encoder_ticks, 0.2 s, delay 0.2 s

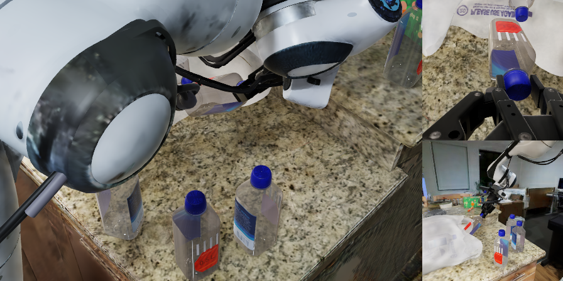R joints -24 12 21 -118 38 123 71, 584 92 162, 3 58 -82, 100 -9 -3, 31. Camera -20 -320 845, 52 42 -75, 63 -77 0
1779,2183,2292,710,2482,3452,2852,31

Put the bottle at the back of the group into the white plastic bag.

1736,2333,2324,747,2650,3389,2637,0
